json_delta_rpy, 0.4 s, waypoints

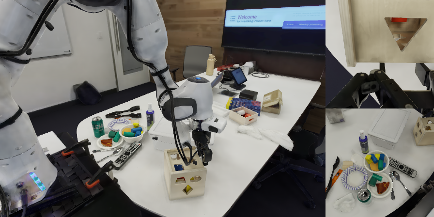R 516 -300 126, 11 -8 -99, 61 80 1, 50. Camera 0 -570 635, 65 62 -44, 69 -73 -1

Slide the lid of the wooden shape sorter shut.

{"arm": {"position": {"x": -2.4, "y": 0.4, "z": -0.3}, "rotation": {"roll": -0.4, "pitch": 0.2, "yaw": 0.3}, "grip": 0.57}}
